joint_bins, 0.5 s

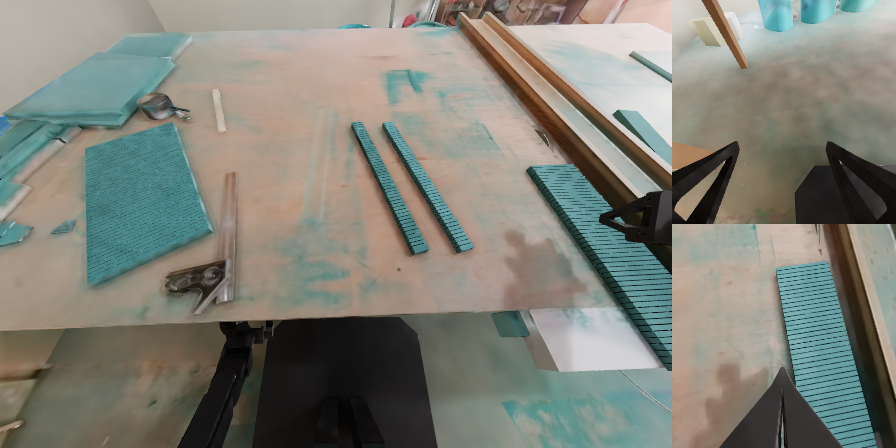R joints -10 109 40 -134 -111 -36 14, 395 -426 75, 54 -7 -84, -11 -99 1, 0. L joints -28 -8 3 71 1 1 15, 303 298 -350, 84 8 -53, 0 -99 -15, 100. Torso joints 120. Base. Camera 220 25 362, 50 0 -87, 0 -100 0

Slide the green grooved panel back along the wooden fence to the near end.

133 123 121 128 132 125 135 0 128 128 128 128 128 128 128 253 128 128 128 128
